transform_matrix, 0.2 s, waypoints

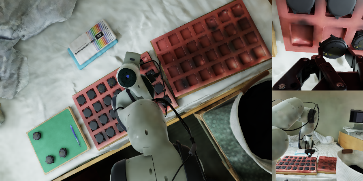R 235 -666 88, 16 -28 -95, 83 56 -2, 45. Camera -6 -457 1137, 20 -8 -98, -98 -2 -20
matrix: -0.534 0.829 0.164 0.235 0.780 0.559 -0.283 -0.666 -0.326 -0.023 -0.945 0.088; gripper: 0.045

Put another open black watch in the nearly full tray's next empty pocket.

matrix: -0.524 0.833 0.179 0.241 0.789 0.554 -0.267 -0.668 -0.322 0.001 -0.947 0.077; gripper: 0.005
